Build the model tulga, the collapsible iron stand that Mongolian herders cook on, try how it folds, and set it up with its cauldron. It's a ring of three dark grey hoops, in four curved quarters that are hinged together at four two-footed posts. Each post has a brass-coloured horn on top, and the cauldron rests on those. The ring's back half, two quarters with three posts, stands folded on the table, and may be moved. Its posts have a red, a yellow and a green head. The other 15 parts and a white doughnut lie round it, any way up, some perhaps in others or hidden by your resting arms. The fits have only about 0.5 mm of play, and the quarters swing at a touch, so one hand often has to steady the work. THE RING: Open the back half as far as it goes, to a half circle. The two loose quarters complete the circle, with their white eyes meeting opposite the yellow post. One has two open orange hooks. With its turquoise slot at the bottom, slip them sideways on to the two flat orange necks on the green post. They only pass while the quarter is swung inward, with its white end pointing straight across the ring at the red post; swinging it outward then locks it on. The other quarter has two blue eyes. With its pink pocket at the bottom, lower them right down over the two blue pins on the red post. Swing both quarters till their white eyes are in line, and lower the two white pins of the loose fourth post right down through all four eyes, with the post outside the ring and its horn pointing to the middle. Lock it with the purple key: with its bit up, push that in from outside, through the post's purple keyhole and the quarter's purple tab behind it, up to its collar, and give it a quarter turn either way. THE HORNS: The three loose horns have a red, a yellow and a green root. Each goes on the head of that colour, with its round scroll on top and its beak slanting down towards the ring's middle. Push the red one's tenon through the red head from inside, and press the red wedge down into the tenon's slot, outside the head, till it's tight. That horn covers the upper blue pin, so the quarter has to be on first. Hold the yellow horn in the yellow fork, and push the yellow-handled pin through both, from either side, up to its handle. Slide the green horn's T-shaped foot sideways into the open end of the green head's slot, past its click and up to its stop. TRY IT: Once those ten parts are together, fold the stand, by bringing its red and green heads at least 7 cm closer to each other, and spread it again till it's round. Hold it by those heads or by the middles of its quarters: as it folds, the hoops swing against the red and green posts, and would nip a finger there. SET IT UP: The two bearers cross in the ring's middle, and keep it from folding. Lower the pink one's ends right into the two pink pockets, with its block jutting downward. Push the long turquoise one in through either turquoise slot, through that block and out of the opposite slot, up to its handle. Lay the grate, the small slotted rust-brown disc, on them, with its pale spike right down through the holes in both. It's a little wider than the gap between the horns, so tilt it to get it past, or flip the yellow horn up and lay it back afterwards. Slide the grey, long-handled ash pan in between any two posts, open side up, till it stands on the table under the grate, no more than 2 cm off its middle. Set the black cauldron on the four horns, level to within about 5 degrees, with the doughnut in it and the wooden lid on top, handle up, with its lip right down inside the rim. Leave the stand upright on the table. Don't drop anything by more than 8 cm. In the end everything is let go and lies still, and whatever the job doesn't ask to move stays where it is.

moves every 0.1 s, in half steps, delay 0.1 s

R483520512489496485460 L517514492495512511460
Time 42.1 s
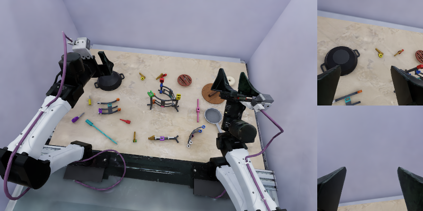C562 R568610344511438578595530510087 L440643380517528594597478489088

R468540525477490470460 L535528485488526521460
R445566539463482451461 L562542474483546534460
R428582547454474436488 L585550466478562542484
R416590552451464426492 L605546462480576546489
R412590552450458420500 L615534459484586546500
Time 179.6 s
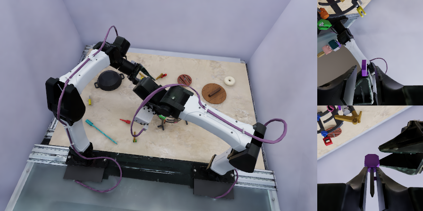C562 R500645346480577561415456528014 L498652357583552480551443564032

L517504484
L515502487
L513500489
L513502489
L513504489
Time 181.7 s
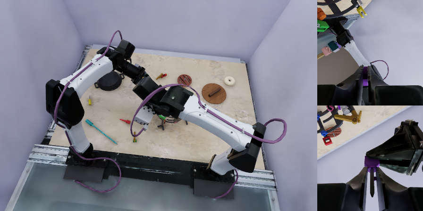C562 R500645346480577561415456528014 L502653354583553481551442564008

hold
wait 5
R500500500500500500518 L500500500500500500493
R500500500500500500518 L500500500500500500493
R502500498500500498516 L500500500500500500494
R504500500
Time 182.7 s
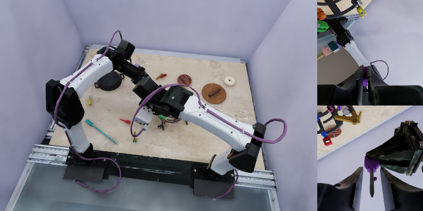C562 R500645346480577561415456528031 L502653354583553481551442564008

R505496491 L498504500498500502494
R507494485500502498500 L498506498496498504494
R510490477498504496500 L484514505494492519494
R511488471 L469520513491484533494
R516480460498506496500 L446532529489474557494
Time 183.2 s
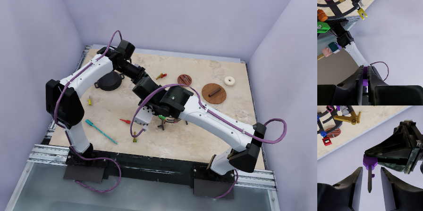C562 R499644345479577561415455527031 L501654354581555482552444565008

R522480452497508494500 L428538549491464577494
R515470444498508500500 L412558570494456591494
R507462441501508508500 L399590582493450601494
R507488465497512528500 L393626582494448607494
R511514491492520547500 L391640584500450606494
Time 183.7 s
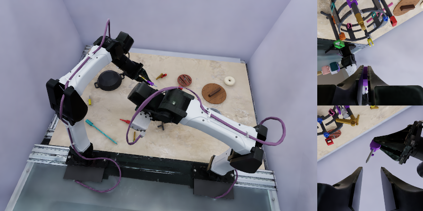C562 R496639336476577559416452527031 L490662365549587498556470577008

R525546512490526565500 L397650580506454602494
R528560523487528578500 L403650579511460595494
R527566528490526583500 L425640561509468579494
R519560528492524587500 L442632548506476566494
R515558527494520585500 L479598516502484544494
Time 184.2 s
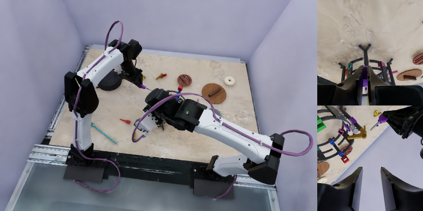C562 R505654339461571559442431543031 L477687377501600506548494587008

R514554525496516583500 L509570491499490528494
R514550523499512572500 L515540485498496516494
R516546519500510564500 L507524487497498512494
R513538511500508548500 L490522497497498510494
R517536506499508534500 L480522500495496511494
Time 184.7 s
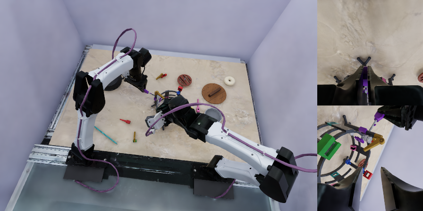C562 R512669342447559561470420551031 L481693375494600508548496588008

R508516501500504524500 L480522500495496511494
R502504500502502518500 L480522500495496511494
R500494498501502514500 L480522500495496511494
R500496496501502512500 L482520500495498511494
R504500496499502510500 L482520500495498511494
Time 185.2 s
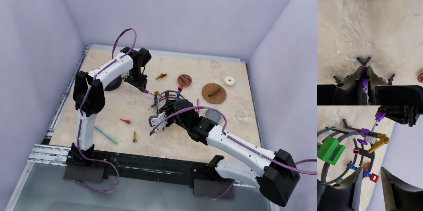C562 R513672343443553562478417551031 L480695376492599508547497588008

R506502495499502508500 L489510495497500506494
R506502495499502506500 L498488496
R504502498 L502480496
L504480496
L504480498
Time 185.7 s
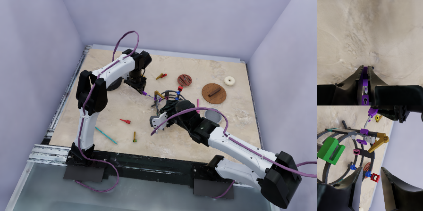C562 R513672343441551562482416552031 L478699375487599505546502589008

L504480500
L506482499
L504488500
L504494500
L504500500
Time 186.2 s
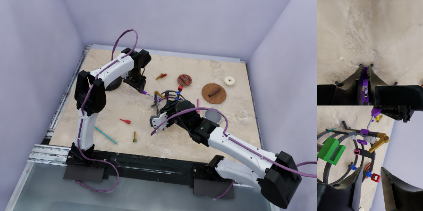C562 R513672343441551562482416552031 L478696376488599507546500589008

L504504500
L504504500
L502504500
L502504500
hold
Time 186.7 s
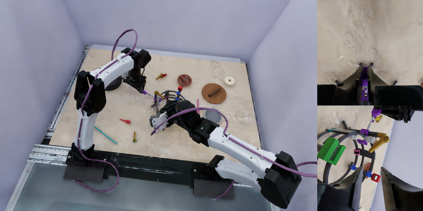C562 R513672343441551562482416552031 L478696375489599506546500589008

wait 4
L506504495
L509504491500498498494
L509504491
L507504493
L508498497
L508498499
L508498499
L508496501
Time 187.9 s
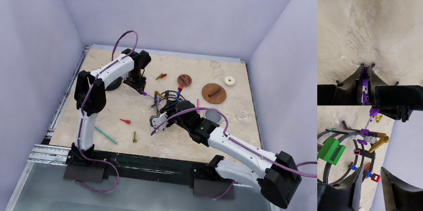C562 R513672343441551562482416552031 L478697374489599504546501589008

L506492501
L502492502
L500492502
L498496502
hold
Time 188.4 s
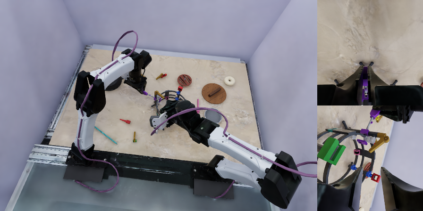C562 R513672343441551562482416552031 L479696374490599506545499589008

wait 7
L502504498
L504504498
L506504495
L508504495
L510504495
L512504495
L511504493
L512504495498500502494
L510504495
